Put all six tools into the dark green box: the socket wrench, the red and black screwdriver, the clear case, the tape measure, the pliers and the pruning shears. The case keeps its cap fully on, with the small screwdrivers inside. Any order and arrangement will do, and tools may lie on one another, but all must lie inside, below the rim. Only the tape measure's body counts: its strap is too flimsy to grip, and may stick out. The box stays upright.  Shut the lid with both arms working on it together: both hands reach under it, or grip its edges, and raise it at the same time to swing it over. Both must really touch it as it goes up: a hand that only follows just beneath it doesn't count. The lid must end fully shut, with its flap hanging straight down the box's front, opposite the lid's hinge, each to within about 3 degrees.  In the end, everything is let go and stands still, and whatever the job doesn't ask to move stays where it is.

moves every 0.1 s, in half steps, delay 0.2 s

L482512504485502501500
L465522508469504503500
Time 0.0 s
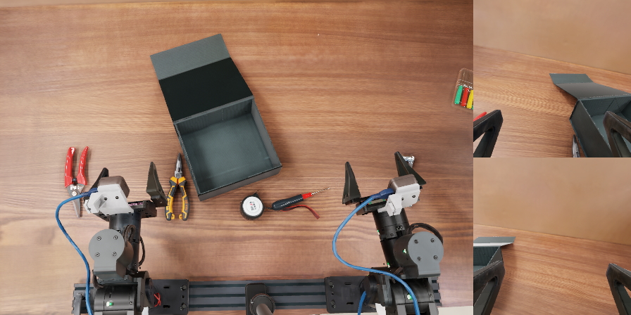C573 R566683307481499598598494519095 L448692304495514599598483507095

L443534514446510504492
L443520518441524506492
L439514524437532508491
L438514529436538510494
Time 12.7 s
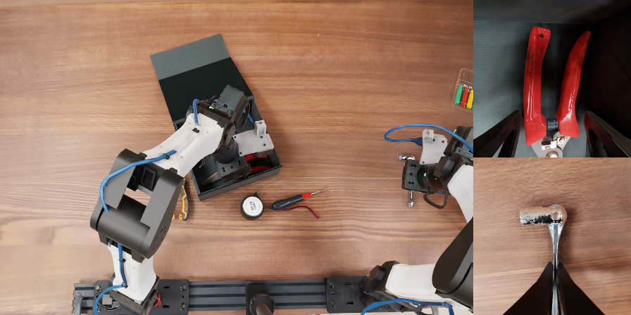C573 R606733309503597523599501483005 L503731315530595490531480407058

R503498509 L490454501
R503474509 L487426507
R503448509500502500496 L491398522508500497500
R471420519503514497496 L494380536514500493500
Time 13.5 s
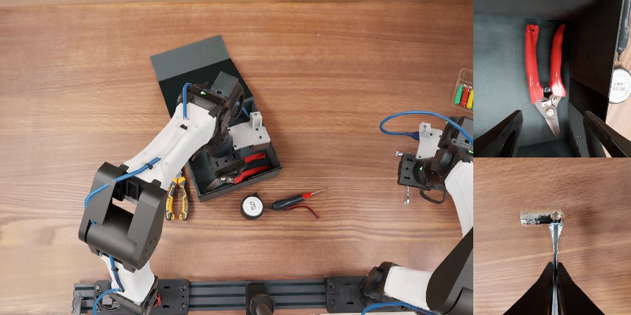C573 R598723310503598520598501480005 L499716313528595486533477409057

R361444533508554497496 L425444493518414498500
R363442534509558497496 L399482473511408500500
R362446537508560497496 L391502469509406501500
R362454535508562497496 L389510468510404503500
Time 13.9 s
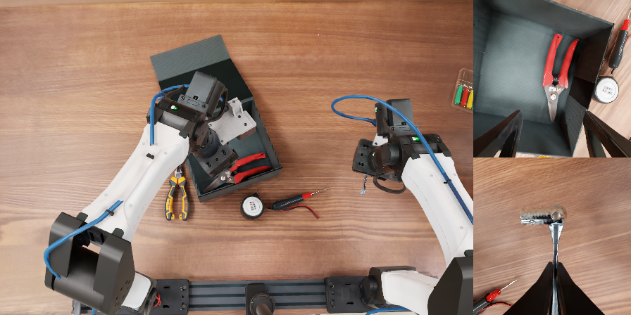C573 R572715313507598519595500468005 L492704313533594508560486422057

R358456536508560497496 L387512468510404503500
R353460536510558499496 L390510471511406500500
R350466537510558499496 L390510471511408500500
R348480533510556499496 L410506479509424501500
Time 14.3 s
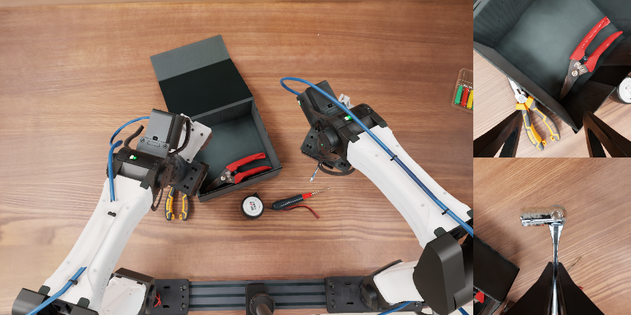C573 R546708317513598516586498449005 L475706306526593527589488456057

R346492534510554499496 L427504486508438504500
R354502531510550499496 L454500497506460504500
R361508528510546499496 L471498502503476503500
R394508523508538499496 L480496505503486503500
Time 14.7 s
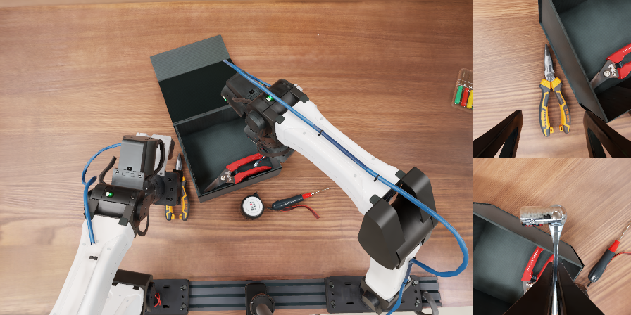C573 R520705322517598513572497431005 L464708301515591538599488490057

R421508518508530499496 L485496505503490503500
R460504512508520499496 L487496505502492506500
R482502509506512500496 L487496505504494505500
R495500504503506497496 L489494504504496505500
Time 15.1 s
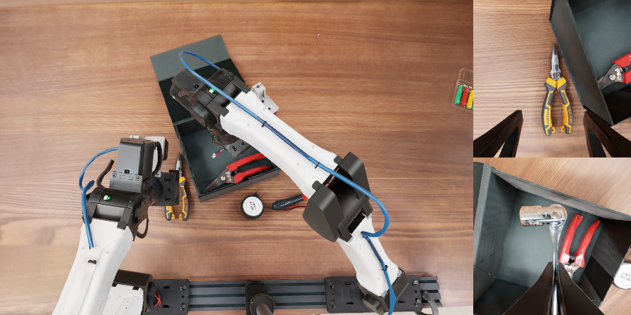C573 R502707325520597512559498420005 L462708301513591539599488496057

R497502503 L492496503
R498506501 L496498501
R500508500
R500506500
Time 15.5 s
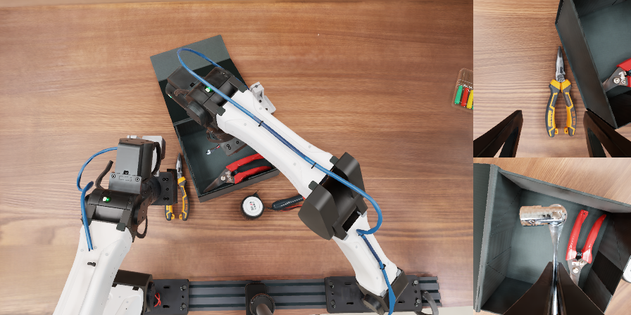C573 R501706325519597513556500417005 L461708302510591541599490497057

hold
hold
hold
hold
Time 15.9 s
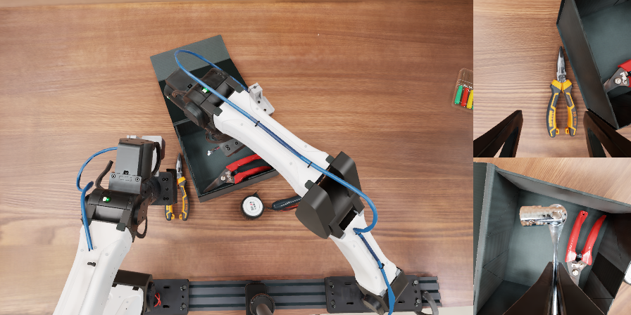C573 R501707325521597513556499417005 L460708302510591541600491498057

hold
hold
R498516494 L502518493499498503494
R496530489500498500496 L503538486500498506494
R500552483 L505566473498496511486
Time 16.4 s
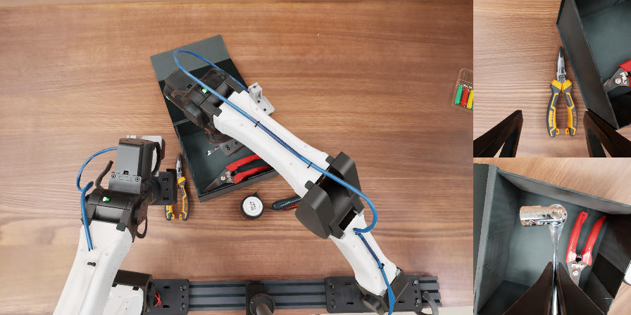C573 R501707325521597513556499417005 L460708302509591541600491498056

R505558483 L508578463497496514488
R506556487 L504578464497494514486
R507552491 L501570468499492515491
R506544494 L499556479500492511495
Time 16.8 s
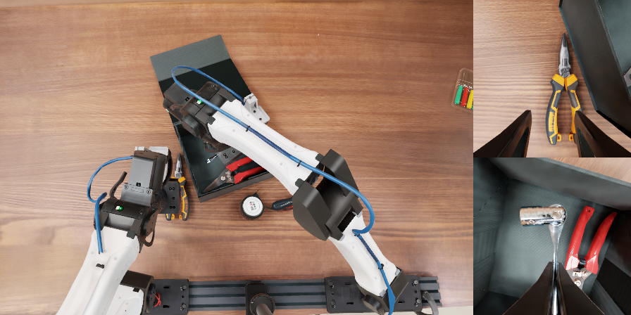C573 R500718324523597512557497418005 L462718298505591541600495499039

R506538494 L495546487498494507500
R503528497 L495530491498496505500
R501522497 L497518491
R501514497 L499508492
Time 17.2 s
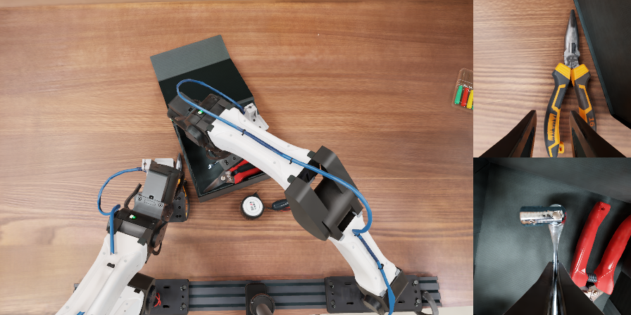C573 R500727324522597512557497418005 L462726296500591542600499502032

R504512494 L502506493
R506512494 L502508493
R506510494 L502508495
R506510494 L501506496
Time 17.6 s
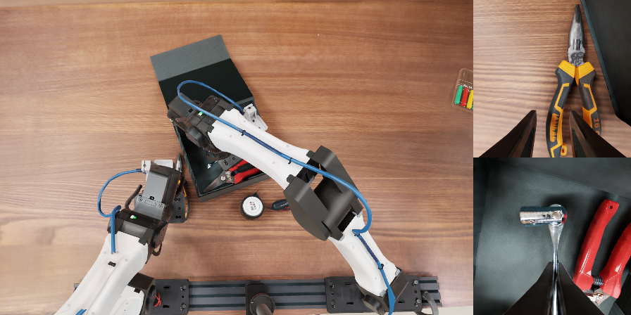C573 R499728324521597513557499418005 L461727296499591542600500503032

R506510494 L501504497
R504508494
hold
hold
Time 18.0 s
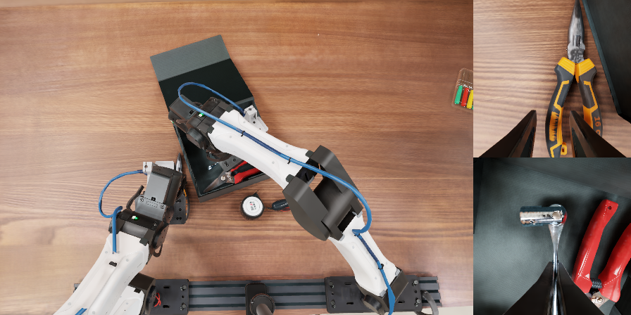C573 R500730324522597513557498418005 L462728295498591541600501502032

hold
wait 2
R500496500
R500496500501500502514 L502510499
R498496501501500502509 L502520499
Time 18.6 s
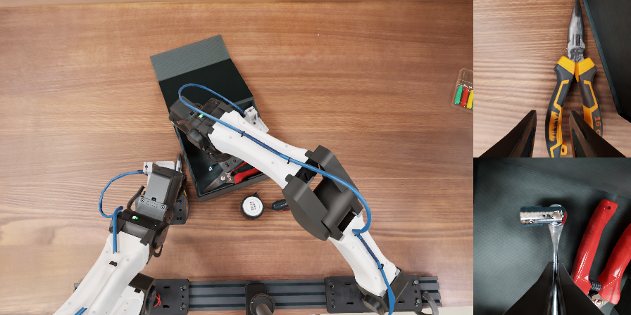C573 R500730323522597513557498418005 L462728295498591541600501502032

R498494501501500502505 L499524498
R498494501 L499522496
R495468498 L499514498
R492442494 L499510498
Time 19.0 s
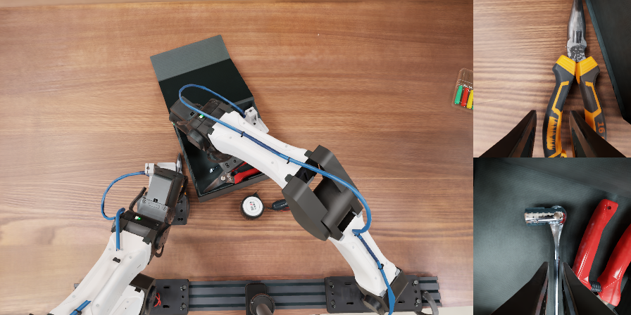C573 R500731323522597512557498418013 L462731295499591541600501502032

R482410496 L499506498500500500469
R471388502507500508500 L499504498500500500469
R469376503508498510500 L497502499500498500484
R473372501507496508500 L497500499498498501484
